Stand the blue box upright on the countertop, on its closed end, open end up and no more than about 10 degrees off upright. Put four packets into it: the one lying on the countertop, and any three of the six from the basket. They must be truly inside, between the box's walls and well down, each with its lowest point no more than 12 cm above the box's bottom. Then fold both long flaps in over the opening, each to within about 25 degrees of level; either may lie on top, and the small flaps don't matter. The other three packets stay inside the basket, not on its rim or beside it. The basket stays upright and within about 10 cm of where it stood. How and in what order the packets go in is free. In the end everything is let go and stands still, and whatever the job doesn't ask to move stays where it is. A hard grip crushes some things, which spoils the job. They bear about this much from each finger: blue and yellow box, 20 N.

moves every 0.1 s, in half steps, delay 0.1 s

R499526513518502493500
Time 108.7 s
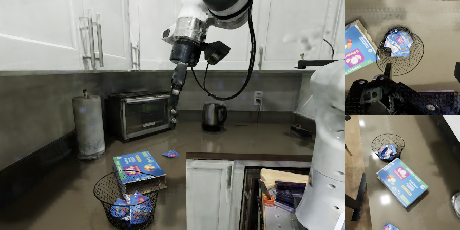C513 R499528384478596485500485401088e622433352

R497550523534502486500
R499570532551500478500
R501580533559500475500
R501580538563498475500
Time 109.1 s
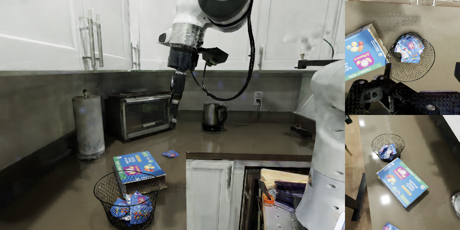C513 R500535387487599505501505400088e617432349

R500576539564496478500
R497574542564494482500
R494574543565492486500
R493586543565492491489
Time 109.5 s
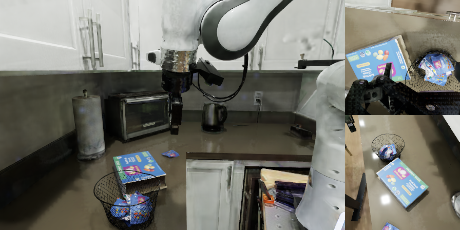C513 R500546393498593538507538408088e605430345

R493598541563490495489
R502620542560488497484
R510638542555486500493
R523648549549482502487
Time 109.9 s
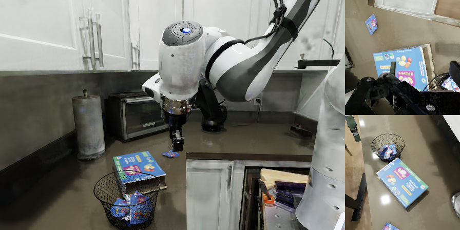C513 R502560400497573568516567428070e588430348

R529650554547480503493
R521642557543472507488
R511634559539464510494
R486614548532456516484
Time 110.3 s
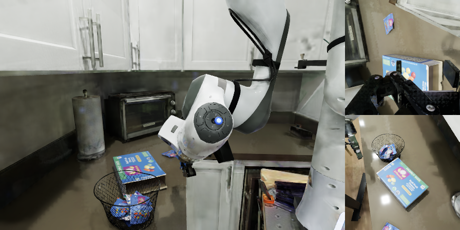C513 R507579409484553583525584451056e566435364

R470600539528452521489
R446580518519448526490
R428564501516444529500
R414546493509448530500
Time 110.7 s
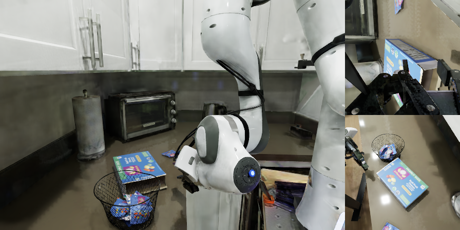C513 R501592415457539581527591470046e549447379

R405534492505452528500
R429520493502468520500
R456510496501482513500
R477502497501492509500
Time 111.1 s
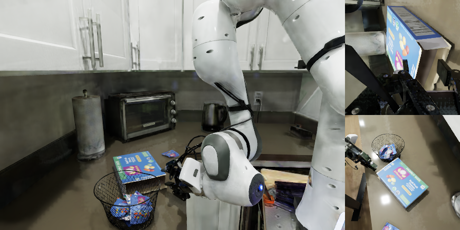C513 R491597414439533572523594476045e542455384

R487496494501496507500
R493494497499498506500
R494494498
R496496500
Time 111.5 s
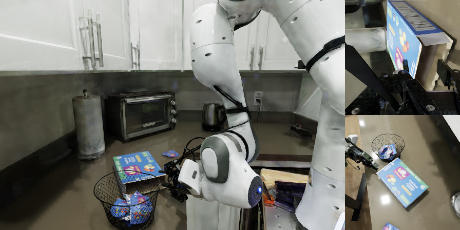C513 R490596414438532572522595477045e541456384

R497496501
hold
hold
hold
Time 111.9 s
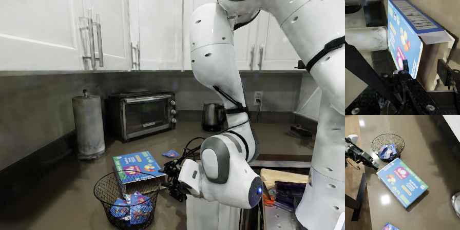C513 R490596414437531571520595476045e541456384

hold
R488502519
R473506536
R460512552
R455520559
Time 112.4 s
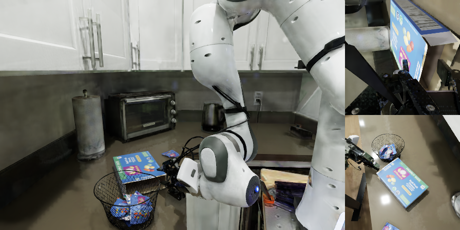C513 R487595417436529571519596478045e540457384

R452526560e486518507
R453528558498502495500e483520504
R460528548499500493500
R465526535
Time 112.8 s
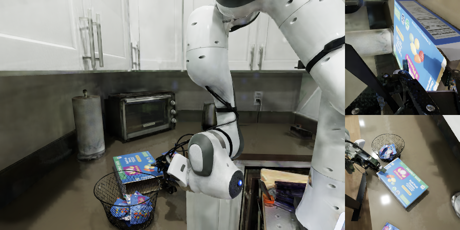C513 R480596427437528572518596478045e540458385

R471526527498500495500
R478524525498500495500e485514496
R480522526498500495500e484512491
R480520526496500494500
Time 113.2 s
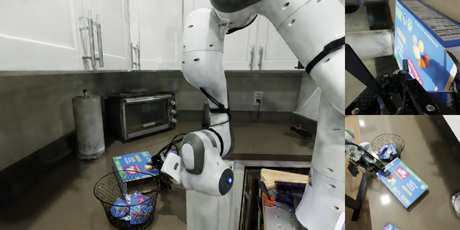C513 R477597431437528572519596479045e538460385

R484516517495500496500
R491516511495500496500
R498516506
R500516500
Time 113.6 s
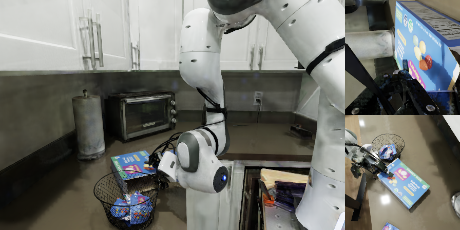C513 R474598434437528572519596479045e537460384

R501516498
R501516498
R501512498
R500508500
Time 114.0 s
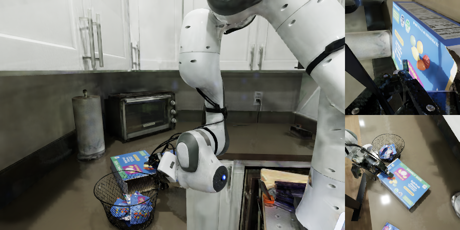C513 R475599433437530571520595477045e537461385

R500504500
hold
hold
hold
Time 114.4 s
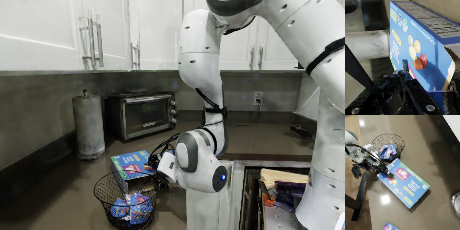C513 R474600433437531571521595477045e537461385

hold
R497480507504500506485
R494458515508500512485
R489440521511500520467
R486426527514502523477e500486476
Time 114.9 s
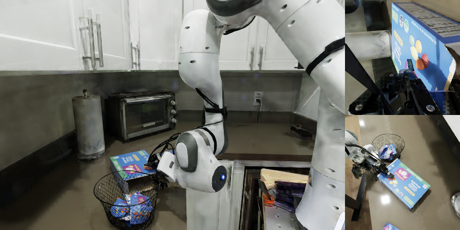C513 R473597435436528572518596478030e537461384

R487420529513502525480e502482470
R486416529514502523488
R483414523504502515500
R486414522495502507500
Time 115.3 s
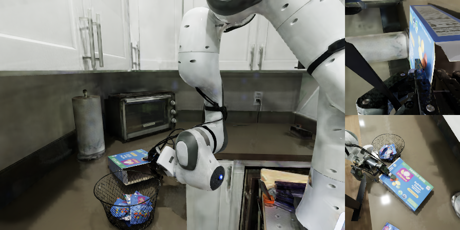C513 R471589440435518574508598483011e538459382

R491410520488502502500
R495404517486502498500e573416462
R501400513488502497500e578416460
R506398507488502497500
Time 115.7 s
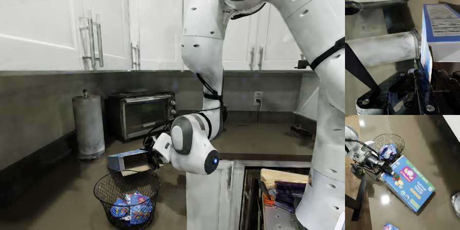C513 R468580444436523573509597477011e544451379

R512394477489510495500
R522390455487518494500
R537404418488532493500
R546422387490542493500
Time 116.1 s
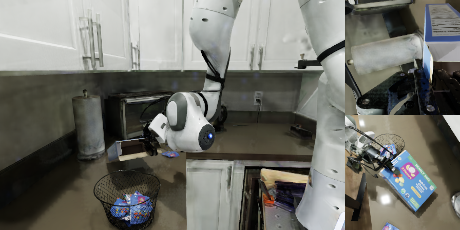C513 R468567442442530576507595468011e553442372

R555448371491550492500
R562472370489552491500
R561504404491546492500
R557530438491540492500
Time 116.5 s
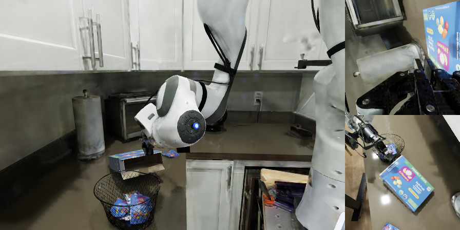C513 R472563422463539584499591458011e559437364

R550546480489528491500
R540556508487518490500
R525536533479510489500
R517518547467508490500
